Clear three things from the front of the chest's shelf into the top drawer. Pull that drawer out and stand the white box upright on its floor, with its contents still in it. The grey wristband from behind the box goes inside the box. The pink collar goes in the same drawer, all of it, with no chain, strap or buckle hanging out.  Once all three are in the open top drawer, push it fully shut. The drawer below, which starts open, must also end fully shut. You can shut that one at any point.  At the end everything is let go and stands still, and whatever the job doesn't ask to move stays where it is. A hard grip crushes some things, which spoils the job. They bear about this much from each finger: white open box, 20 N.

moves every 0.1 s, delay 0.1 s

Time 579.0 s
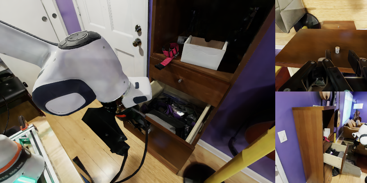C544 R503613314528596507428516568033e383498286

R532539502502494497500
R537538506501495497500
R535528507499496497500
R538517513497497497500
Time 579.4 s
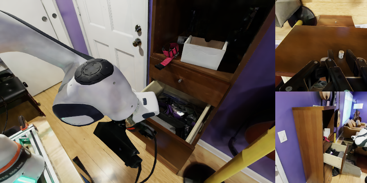C544 R508624315528595514425512565029e394498293

R539508518497498497500
R541501526499498495500
R543499532502498493500
R542499535503498493500
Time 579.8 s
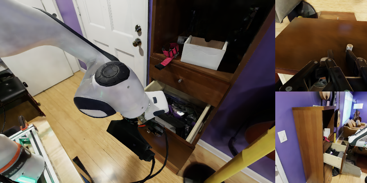C544 R516627321530594515425513564029e403500304

R545499538504498492500
R546499539504498491500
R547499539505498491500
R537499527503498493500
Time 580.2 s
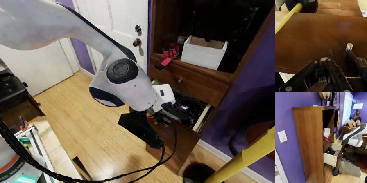C544 R525627332535591521424514564029e408503312

R537498528503498493500
R538498529504498493500
R542498534505499492500
R536498527504499493500
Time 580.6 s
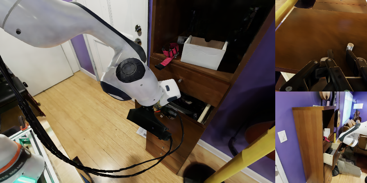C544 R532627341539588526424515563029e413507317

R538497530504499492500
R540497531504499492500
R541497532505499491500
R539497530504499493500
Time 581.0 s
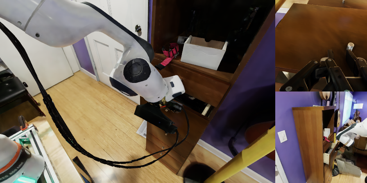C544 R540627349543585531424515564029e418510321

R536497527502499494500
R532497522501499495500
R529497520501500496500
R523498514501501497500
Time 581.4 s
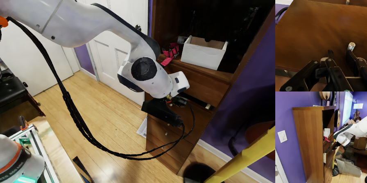C544 R546627356545582534424516563029e422514324

R521498512
R519498511
R518497511
R516497509
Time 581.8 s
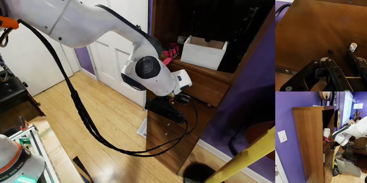C544 R549627359546582534424517562029e424516326

R515497510
R515498510
R515498511
R515498511
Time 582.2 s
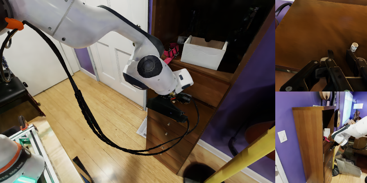C544 R551627361547581534424517563029e425517326

R513498510
R511498508
R509498507
R508498506
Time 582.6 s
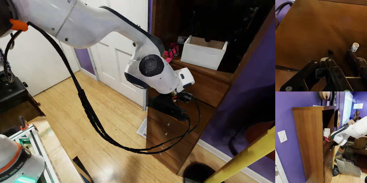C544 R553627362547581534424517563029e426518327

R507498505
R507497505
R507497505
R507497505
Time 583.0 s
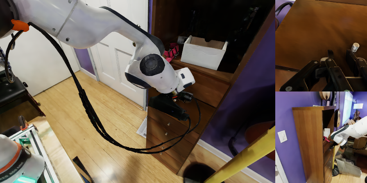C544 R553627362547582534425517563029e426518327

R507497505
R507497505
R507497505
R507497505
R507497505
R507497505
R497492499
R488486493
R477473488500500497500
R466461484499499495500
R463447488497498492500
R463438495496497489500
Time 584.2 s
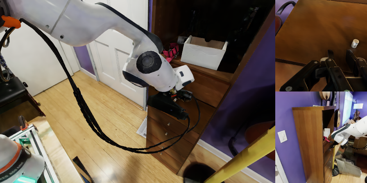C544 R552622360550580533426520564029e423515325

R471441504496497488500
R478449509496498489500
R488469511497498493500
R496487510498500496500
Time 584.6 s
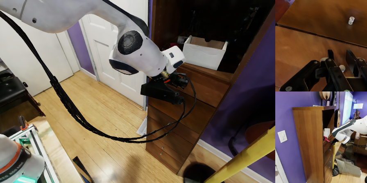C544 R548605364558575532427530561029e414508321

R499498504
R501501499
R502501498498501500495
R502501498498501499495
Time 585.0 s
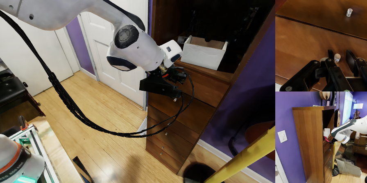C544 R547603367559574533427532560029e413508321

R502501498499501499493
R502500498
R503500498499501499494
R503500498
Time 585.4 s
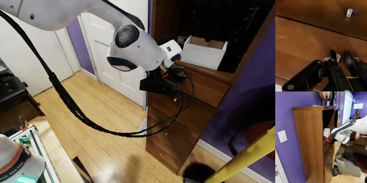C544 R547603367559574532427532560021e413508321

R503500498499501499478
R502500498499501499482
R501500499499501499483
R500501500500501500488
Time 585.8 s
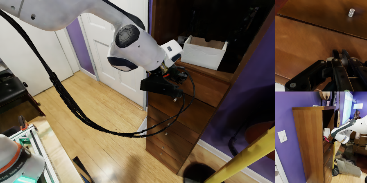C544 R548603366560574532427533560012e413508321

R500501500500501500488
R500501500500501500488
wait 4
R491501490
R483501480
R473501469
R463501458499501501490
R460501454
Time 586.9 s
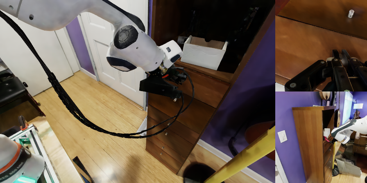C544 R546603365560574532428533561012e412507320

R455501449498501503490
R453501447497501504490
R455501448497501504490
R453501447497502505490
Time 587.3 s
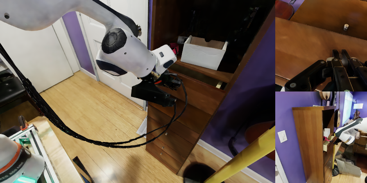C544 R540603357559575531427532561012e407504314

R453501446497502506490
R455501449498502506490
R453501448498502506490
R453501447499502506490
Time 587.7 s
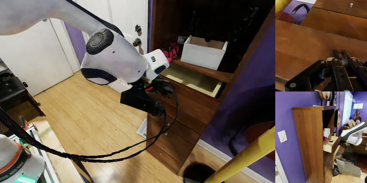C544 R530603345555579526427531561012e399500305

R455501450499502506490
R454501449499502506490
R454500449499502506490
R459500455500502505490
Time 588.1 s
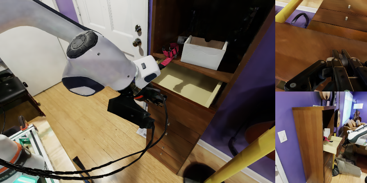C544 R521603334552582524426529561012e391497297

R460500457500502504490
R462500459
R466500464
R469500468
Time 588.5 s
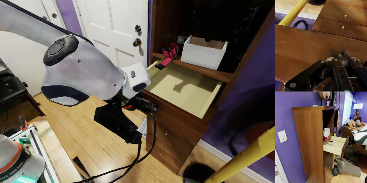C544 R513603324550584523426527561012e383497291

R475500475501501501514
R480500480501500501509
R482484485501500501514
R482468490500498501506
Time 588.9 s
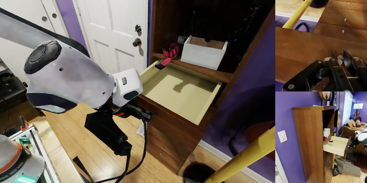C544 R509603319550584522427527563021e377497288

R484450497503503504500
R487436502505508506500
R490437506507513509500
R493445508508516512500
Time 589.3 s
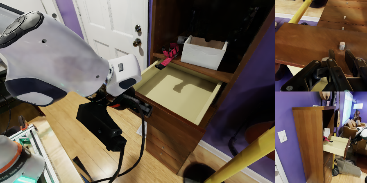C544 R508590318549584522429523567026e368498288

R495455508508518514500
R498461508508519515500
R499469506507517514500
R500475505505515512500
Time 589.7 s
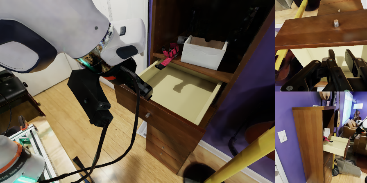C544 R508574321543587523441508580026e364499290

R500487502503509509500
R499496500501505506500
R498502499500502504500
R496504499499501504500
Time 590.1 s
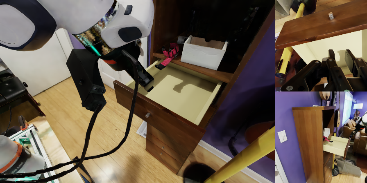C544 R508568322540589523449501586026e364498292

R495504499499500503500
R495503499499500503500
R496502499
R497501499
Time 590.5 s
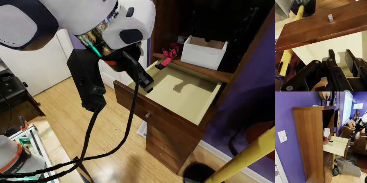C544 R508569322538590522450500586026e365498292

hold
hold
hold
hold
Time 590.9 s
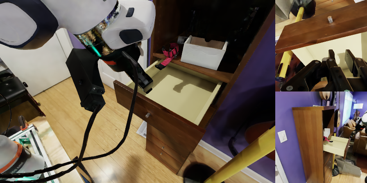C544 R507569322537590522449500586026e365498293

R508497511500497499500
R516494521501494498500
R524491532502491497500
R530490540503489496500
R534490544503488495500
R529493534503490496500
